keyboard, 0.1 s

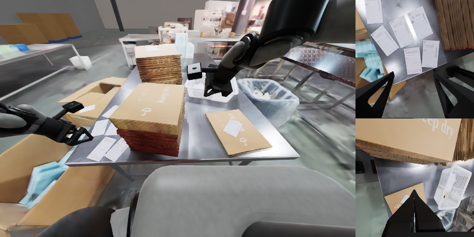R 113 215 336, -23 91 34, 1 -35 94, 0. L -401 349 240, 11 93 35, 93 3 -37, 88. Base. Camera 499, 0 72 69, 100 0 0

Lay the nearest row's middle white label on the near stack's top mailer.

R> a12 r3 s4 L> a5 f24 s10 q2
